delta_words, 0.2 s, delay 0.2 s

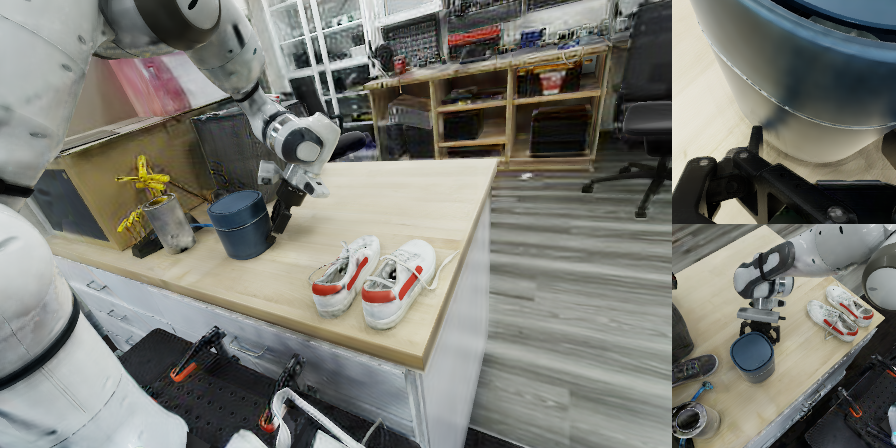R -278 410 786, -67 73 -12, -17 1 99, 87. Camera 431, -10 47 88, 98 21 0

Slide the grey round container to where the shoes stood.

R left 59 up 4 near 9 tipaway 1 ccw 2 open 1
